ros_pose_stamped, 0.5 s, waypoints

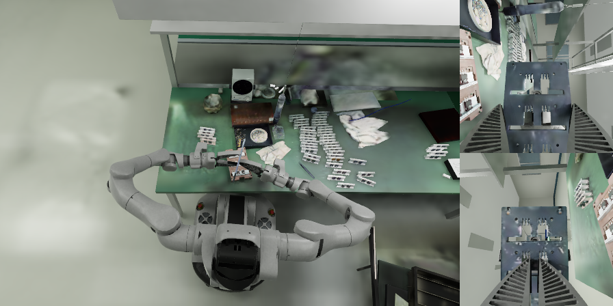R 458 -8 191, 31 95 8, 2 8 -100, 11. L 475 18 194, 17 -98 -8, -2 -8 100, 113. Camera -188 24 1378, 51 2 -86, 8 -100 2
right_pose: {position: {x: 0.4583, y: -0.0081, z: 0.1914}, orientation: {x: -0.668, y: 0.109, z: -0.112, w: 0.728}}
right_gripper: {position: 0.0107}
left_pose: {position: {x: 0.4752, y: 0.0184, z: 0.1941}, orientation: {x: 0.733, y: 0.053, z: 0.070, w: 0.674}}
left_gripper: {position: 0.1125}

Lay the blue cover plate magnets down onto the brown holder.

right_pose: {position: {x: 0.4575, y: -0.0099, z: 0.1907}, orientation: {x: -0.668, y: 0.110, z: -0.113, w: 0.728}}
right_gripper: {position: 0.0257}
left_pose: {position: {x: 0.4753, y: 0.0185, z: 0.1950}, orientation: {x: 0.732, y: 0.053, z: 0.070, w: 0.675}}
left_gripper: {position: 0.0718}
